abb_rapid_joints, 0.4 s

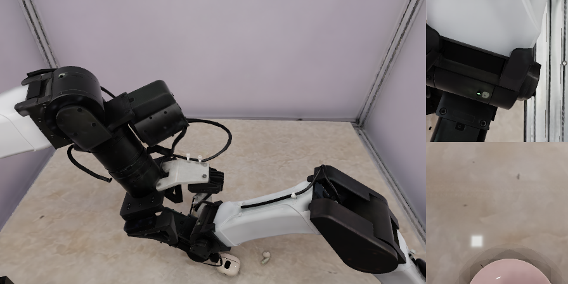R joints 73 133 93 -32 41 66, 252 30 15, 69 1 -72, 0 -100 -2, 62. L joints -66 93 102 -79 10 20, 114 67 264, -3 -38 -92, -100 -2 4, 75. Camera -146 -6 657, 75 2 -66, 3 -100 0
T_ROB_R: MoveAbsJ [72.5,133.4,92.6,-32.0,41.5,66.4], vmax, fine, tool0;
T_ROB_R: g_MoveTo 61.8;
T_ROB_L: MoveAbsJ [-66.3,93.0,102.0,-78.6,10.1,19.9], vmax, fine, tool0;
T_ROB_L: g_MoveTo 75.1;

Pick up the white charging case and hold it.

T_ROB_R: MoveAbsJ [72.7,126.1,97.5,-46.2,41.1,67.0], vmax, fine, tool0;
T_ROB_R: g_MoveTo 61.9;
T_ROB_L: MoveAbsJ [-92.8,88.6,96.4,-84.1,-11.4,-28.3], vmax, fine, tool0;
T_ROB_L: g_MoveTo 76.4;
